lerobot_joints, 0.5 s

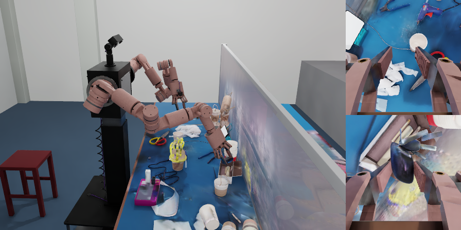R joints -32 54 55 -64 53 74 -105, 646 -339 110, 47 10 -88, 66 62 42, 38. L joints -128 -96 130 -134 -29 123 -24, 370 136 204, 26 -43 -87, -87 -50 -1, 41. Camera 510 -1775 870, -10 93 -34, 99 10 0
{"right_j1.pos": -31.6, "right_j2.pos": 54.1, "right_j3.pos": 54.6, "right_j4.pos": -63.8, "right_j5.pos": 52.8, "right_j6.pos": 74.2, "right_j7.pos": -104.7, "right_grip.pos": 47, "left_j1.pos": -127.5, "left_j2.pos": -95.9, "left_j3.pos": 130.5, "left_j4.pos": -133.9, "left_j5.pos": -29.3, "left_j6.pos": 122.5, "left_j7.pos": -24.0, "left_grip.pos": 50}

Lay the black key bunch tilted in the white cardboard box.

{"right_j1.pos": -35.0, "right_j2.pos": 56.7, "right_j3.pos": 55.1, "right_j4.pos": -58.4, "right_j5.pos": 52.6, "right_j6.pos": 69.0, "right_j7.pos": -106.7, "right_grip.pos": 33, "left_j1.pos": -127.5, "left_j2.pos": -95.9, "left_j3.pos": 130.5, "left_j4.pos": -133.9, "left_j5.pos": -29.3, "left_j6.pos": 122.5, "left_j7.pos": -24.0, "left_grip.pos": 52}
